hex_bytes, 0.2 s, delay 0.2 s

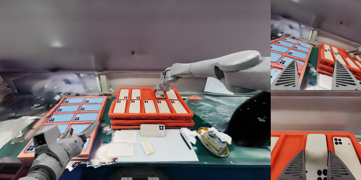R 208 528 792, 0 77 64, 100 1 -1, 77. L -239 415 335, -1 36 93, 95 -30 12, 119. Base. Camera 676, 0 54 84, 100 0 0

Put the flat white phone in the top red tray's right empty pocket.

80D7F880480480C804409800800800800800800021800800800
